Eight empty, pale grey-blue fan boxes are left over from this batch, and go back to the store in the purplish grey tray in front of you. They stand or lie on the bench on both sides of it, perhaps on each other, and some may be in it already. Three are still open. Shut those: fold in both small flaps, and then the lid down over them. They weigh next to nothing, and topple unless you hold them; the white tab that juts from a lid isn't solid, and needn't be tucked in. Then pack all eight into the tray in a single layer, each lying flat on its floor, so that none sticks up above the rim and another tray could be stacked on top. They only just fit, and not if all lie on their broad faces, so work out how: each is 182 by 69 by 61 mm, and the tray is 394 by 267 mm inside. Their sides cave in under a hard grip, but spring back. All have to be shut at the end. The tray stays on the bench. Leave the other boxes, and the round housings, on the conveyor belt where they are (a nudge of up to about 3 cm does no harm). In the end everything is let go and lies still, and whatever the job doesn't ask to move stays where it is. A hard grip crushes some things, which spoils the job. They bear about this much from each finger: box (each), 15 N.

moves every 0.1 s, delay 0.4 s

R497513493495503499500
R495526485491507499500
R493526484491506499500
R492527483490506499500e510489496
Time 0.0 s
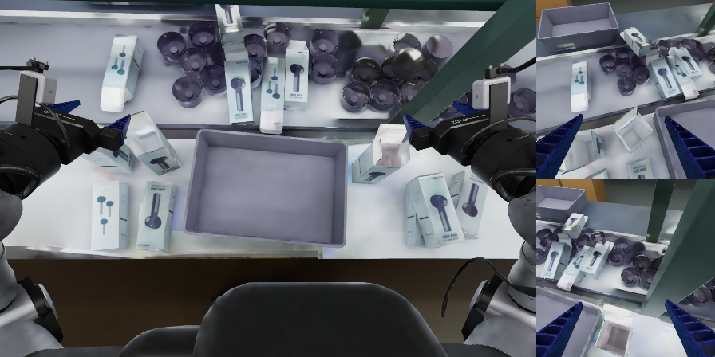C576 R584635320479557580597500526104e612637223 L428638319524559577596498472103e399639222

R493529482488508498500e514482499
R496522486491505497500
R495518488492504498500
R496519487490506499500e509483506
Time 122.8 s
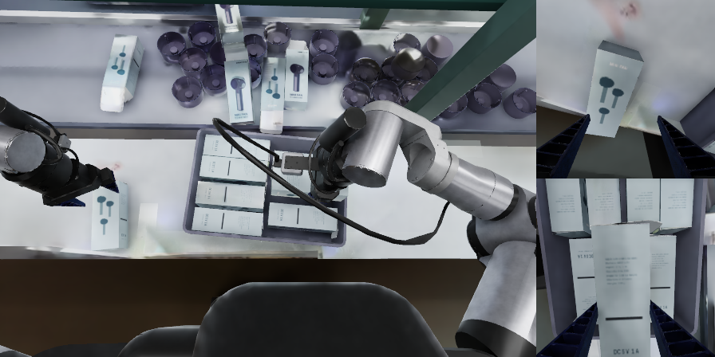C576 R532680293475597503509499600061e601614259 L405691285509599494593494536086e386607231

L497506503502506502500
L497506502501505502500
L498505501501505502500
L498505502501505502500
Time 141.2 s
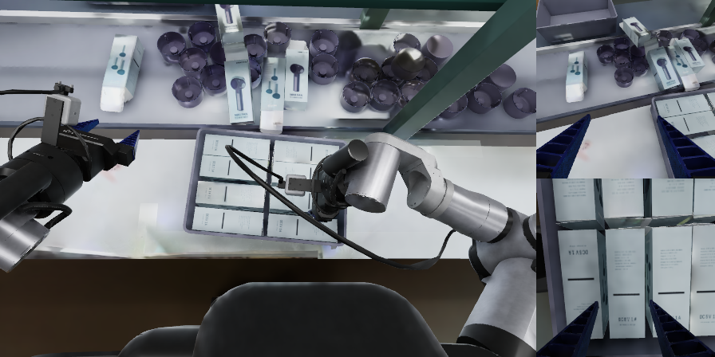C576 R534689285471596503511500599070e606621251 L432645313521561576596500474085e381601207

R506464511505515509500
R509467513506515508500
R512471514506515508500
R515475515506515508500
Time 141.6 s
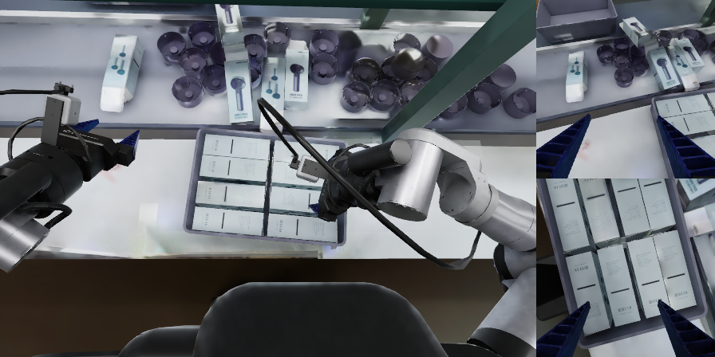C576 R534673288463592514530497595086e612616248 L432645313521561576596500474085e381601207

R518478516506515507500
R522481517506515507500
R525484518506516507500
R529488517506516506500
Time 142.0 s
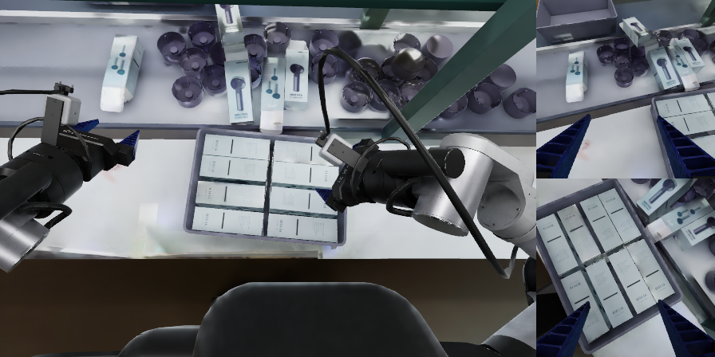C576 R538658294457584533554495584086e619610239 L432645313521561576596500474085e381601207

R530490516506515505500
R519494509503509503500e504503484
R519496508503509503500e503507485
R527495513505513505500
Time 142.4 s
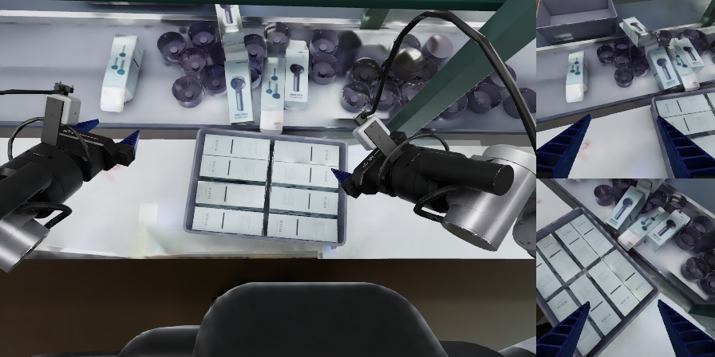C576 R548650302458576550573495569086e625606229 L432645313521561576596500474085e381601207

R521496509503510503500
R521497507502510503500
R525496509504511503500
R523497508503510503500
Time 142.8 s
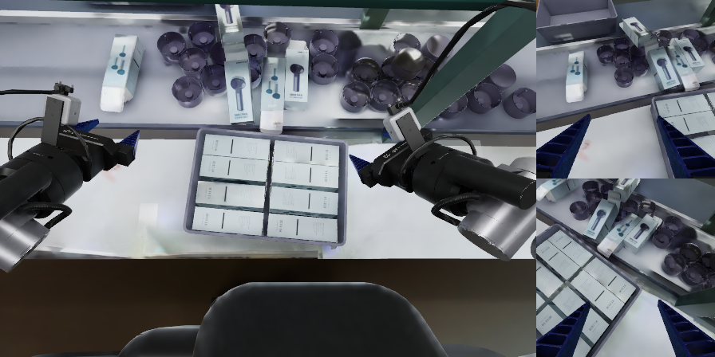C576 R558648307464570562584495555086e627606220 L432645313521561576596500474085e381601207

R512498504501505502500
R511499504501505502500
R512499504502506502500
R512498504502505502500
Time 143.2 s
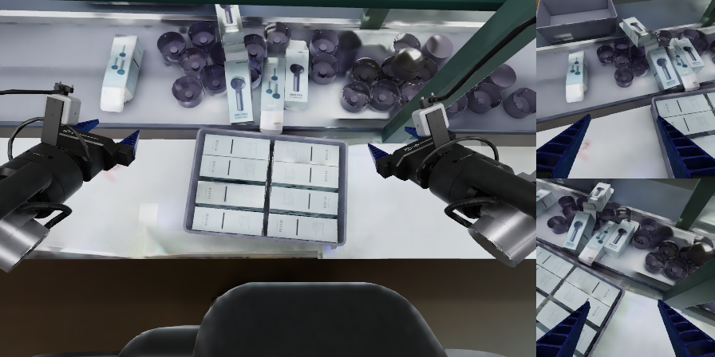C576 R568646310471566570591497541086e628608214 L432645313521561576596500474085e381601207

R509498503501504501500
R509499503501504501500
R507499502501503501500
R506499502501503501500
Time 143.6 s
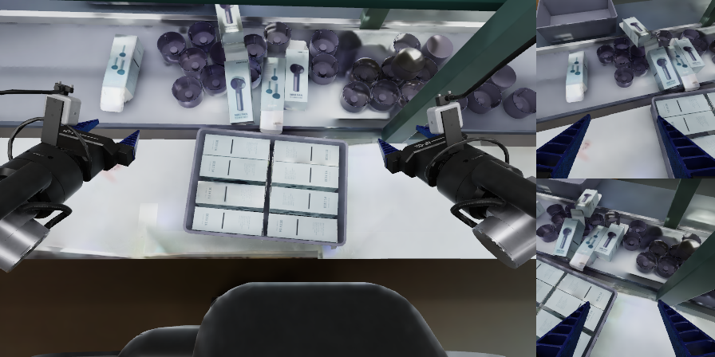C576 R573646312475564573594498534086e628610211 L432645313521561576596500474085e381601207

R506499503
R506499502500502501500
R506499502501503501500
R503500501
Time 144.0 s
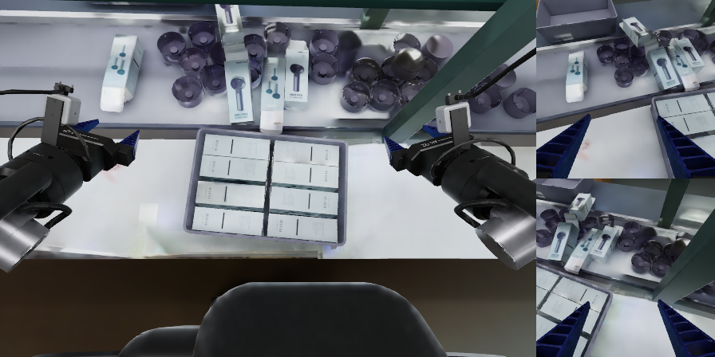C576 R576645312478562575596499529086e627611209 L432645313521561576596500474085e381601207

hold
hold
hold
hold
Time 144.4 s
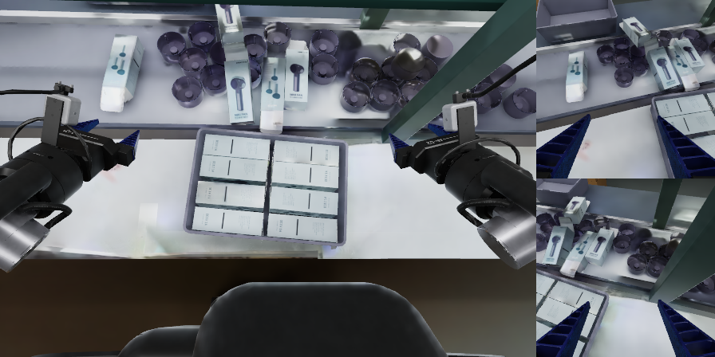C576 R579645313480561576596499526086e627612208 L432645313521561576596500474085e381601207

hold
hold
hold
hold
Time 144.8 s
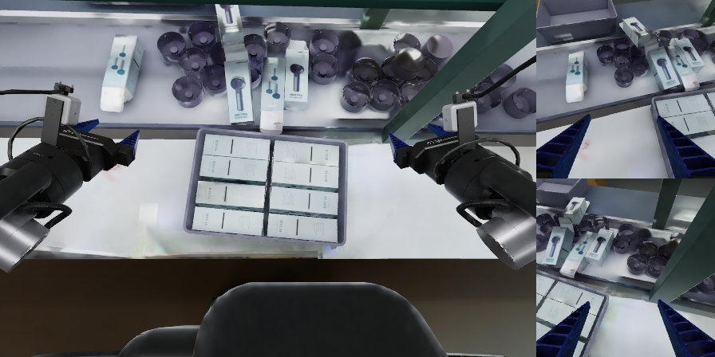C576 R579645313480561576597500526086e627612208 L432645313521561576596500474085e381601207

hold
hold
hold
hold
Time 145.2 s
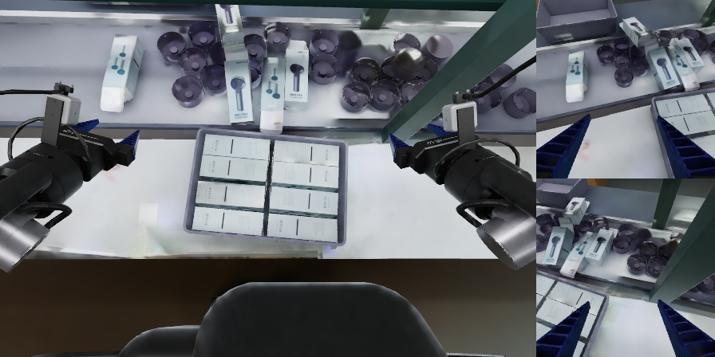C576 R579645313480561576597500526086e627612208 L432645313521561576596500474085e381601207

hold
hold
hold
hold
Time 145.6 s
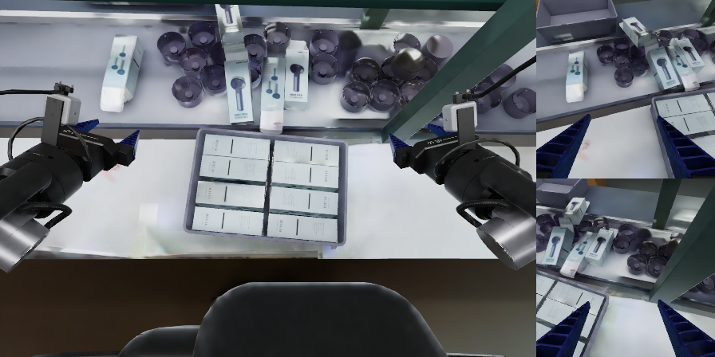C576 R579645313480561576597500526086e627612208 L432645313521561576596500474085e381601207

done
